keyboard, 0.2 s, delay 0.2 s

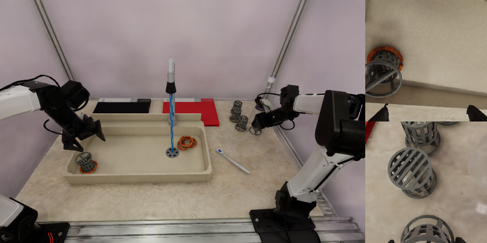R 369 545 615, -27 81 52, 93 7 37, 45. L -319 494 428, 23 97 10, 88 -25 40, 77. Camera 638, 2 66 75, 100 -2 0

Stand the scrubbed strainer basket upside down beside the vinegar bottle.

R> d1 f8 w4 e1 x45 L> a8 f3 s2 k1 j2
